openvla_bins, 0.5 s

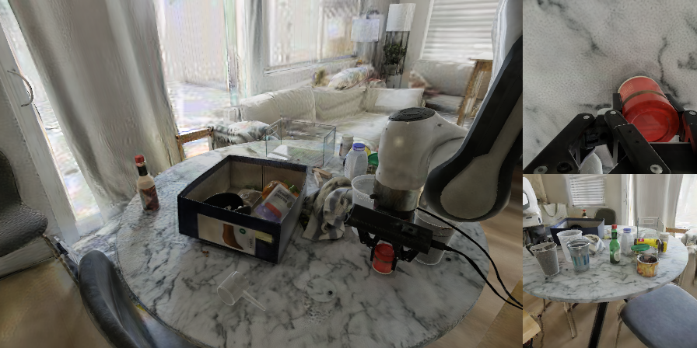R 276 194 668, 7 86 50, -79 -26 55, 44. Camera 507, -3 -89 -46

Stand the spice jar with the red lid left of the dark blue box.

127 96 110 128 129 129 12
